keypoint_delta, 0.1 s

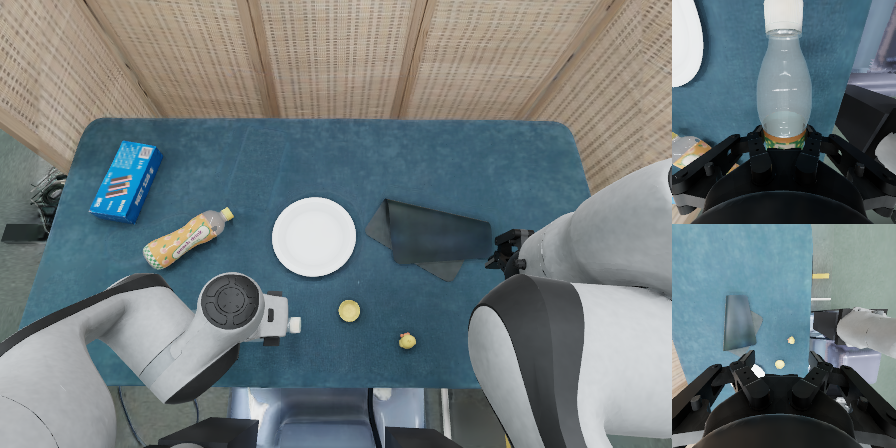R 231 521 89, -1 100 -1, -6 -1 -100, 85. L -201 770 75, -23 97 1, 0 1 -100, 54. Camera 844, 1 93 36, 100 -1 0

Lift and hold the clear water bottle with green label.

L500500500500500540499500460
